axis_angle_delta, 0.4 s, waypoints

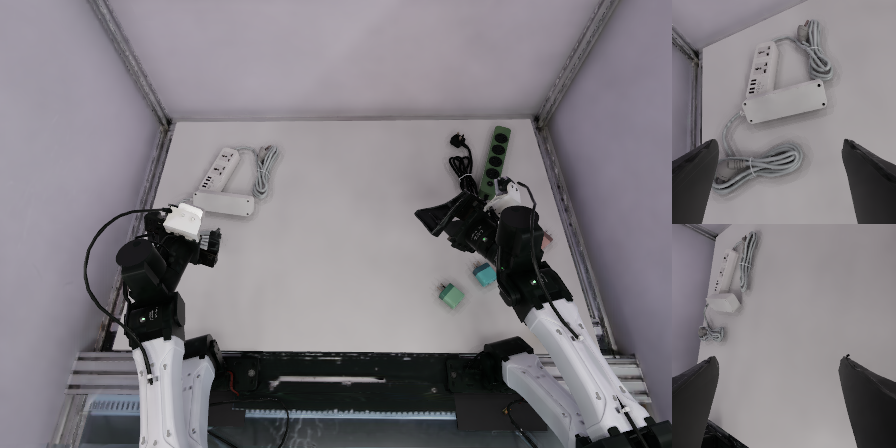R 268 -174 225, 83 45 -32, 11 -69 -71, 83. L 256 322 228, 97 -16 -18, -21 -92 -32, 83. Camera -152 10 945, 49 3 -87, 1 -100 -3

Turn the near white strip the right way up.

right position: 4.0 6.9 1.9; rotation: 0.77 0.23 0.60 23.3
left position: 3.1 -0.2 -3.2; rotation: 0.88 0.14 -0.45 23.5
